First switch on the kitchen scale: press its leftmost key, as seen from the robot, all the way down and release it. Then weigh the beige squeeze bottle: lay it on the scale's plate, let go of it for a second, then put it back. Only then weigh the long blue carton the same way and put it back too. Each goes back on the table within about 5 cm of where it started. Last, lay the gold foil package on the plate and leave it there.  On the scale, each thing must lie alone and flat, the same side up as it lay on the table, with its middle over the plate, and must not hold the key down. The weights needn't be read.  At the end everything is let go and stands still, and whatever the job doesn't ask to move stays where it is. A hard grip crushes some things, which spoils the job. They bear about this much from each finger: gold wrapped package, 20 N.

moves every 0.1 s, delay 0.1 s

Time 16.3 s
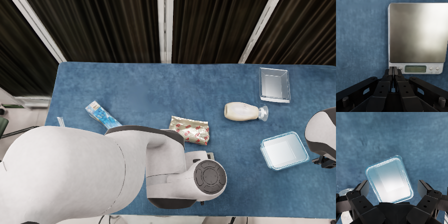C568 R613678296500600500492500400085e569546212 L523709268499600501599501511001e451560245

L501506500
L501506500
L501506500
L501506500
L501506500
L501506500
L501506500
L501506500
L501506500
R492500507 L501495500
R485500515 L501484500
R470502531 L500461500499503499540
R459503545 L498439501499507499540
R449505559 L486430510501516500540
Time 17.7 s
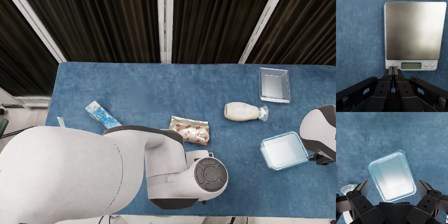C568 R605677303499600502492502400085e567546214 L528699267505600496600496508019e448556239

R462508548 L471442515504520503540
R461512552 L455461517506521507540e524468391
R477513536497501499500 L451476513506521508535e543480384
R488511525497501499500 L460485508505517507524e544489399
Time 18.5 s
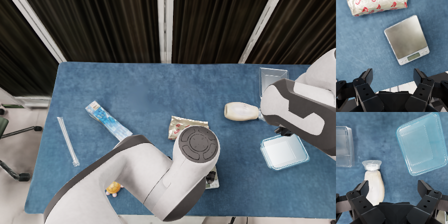C568 R586678323499600503492503400085e564549227 L513680279501600500590499457072e452547209

R457539552496501499500 L437498535500548501500
R470548541496501499500 L441502531499549501500
R487547527497501499500 L445502529499550501500
R497543517 L447503529500551501500
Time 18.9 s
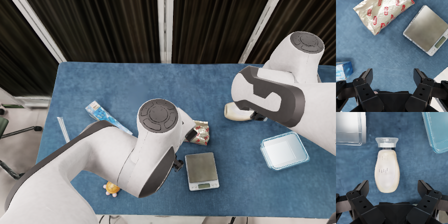C568 R573689335499600501492501400085e562554240 L493679293501600501553500415072e449547209

R501529511 L448504530499551501500
R501517508 L448505532499551501500
R500508508 L448504536499551500500
R500505508 L449503540499551500500
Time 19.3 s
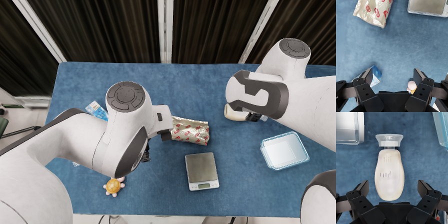C568 R573693336499600500492500400085e562557246 L477680303499600501504501400072e445547214

R499505507 L448503544499551499500
R499505506 L446505547499551499500
R499506505 L445511548498548499500
R499506504 L445517548498545499500
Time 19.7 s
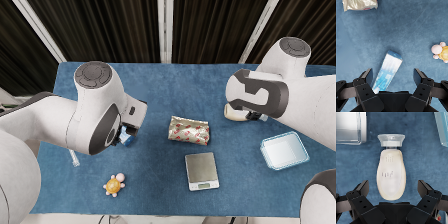C568 R573694337499600501492500400085e562557247 L459681316498600501454500411072e438549224

R499505502 L458527539498532498500
R500503501 L471536531498520497500
L488536520499511497500
R501498499 L499533512500506497500
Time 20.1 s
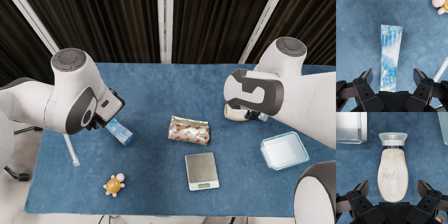C568 R573695338500600500492500400085e561558248 L448689323498600499438498422072e431552234

R501497499 L503519507501504498500
R500497498 L503507505
R499498498 L502497505
R499498498 L501493505
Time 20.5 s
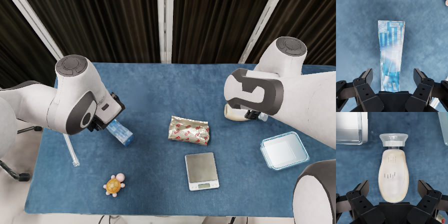C568 R574695338500600500491500400085e561558248 L449696324500600498435499424072e427556241

R499498498 L501492505
R499498498 L500493504
R499498498 L499494503
R499498498 L499495501
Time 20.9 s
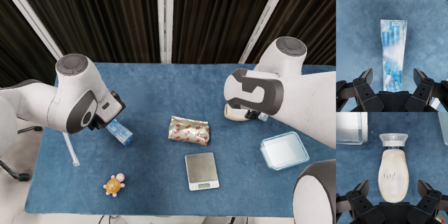C568 R573695338500600500491500400085e561558248 L449695325500600500435500424072e427556240

R499498498 L499496499
R499498498 L499497498
R500498498 L499497498
L499499497
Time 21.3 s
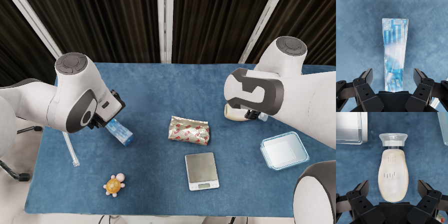C568 R573695338500600500492500400085e561558248 L449694326500600501435500424072e428555240

L500500496
L500501496
R500501498 L500501496
R500501498 L500501497
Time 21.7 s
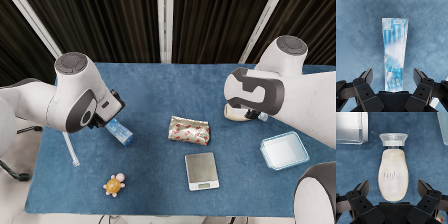C568 R573694338500600500491500400085e561558248 L449694326500600500435500424072e428555240

L500500498
hold
hold
hold
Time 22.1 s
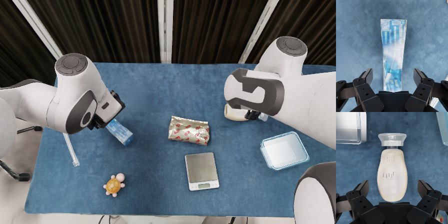C568 R573695337500600499491499400085e561558248 L449694325499600500435500424072e428555240

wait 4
R499511501
R498521501
R496533502500501500500
R496543503
R497544505
R499541506
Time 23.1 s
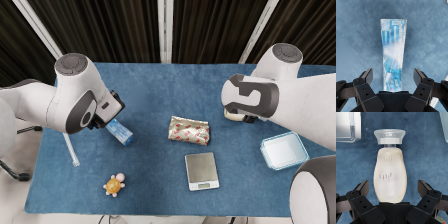C568 R572702336500600500491500400085e561560251 L449694325499600500435500424072e428555239

R500532507
R501523509
R501514510500501500465
R501511509500500500465
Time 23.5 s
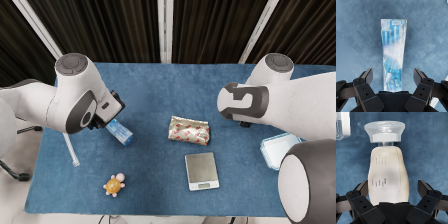C568 R572708335500600500491500400077e560563255 L449694325499600500435500424072e428555239

R501510509500500500465
R501510508500500500481
R501504507499500500490
R501495507499500500490
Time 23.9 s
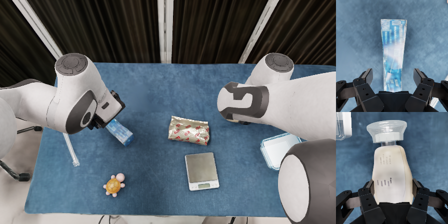C568 R572708336500600500491500400060e560563254 L449694325499600500435500424072e428555239

R501483507499500500490
R501471507
R496461500
R491453493
R477454475
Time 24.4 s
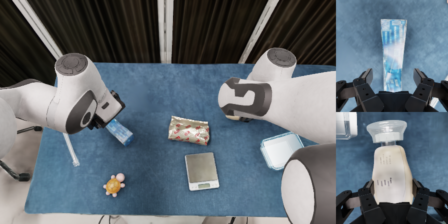C568 R571701337499600500490500400060e560560250 L449694325499600500435500424072e428555239

R465457458
R452468438
R444476425
R440483419
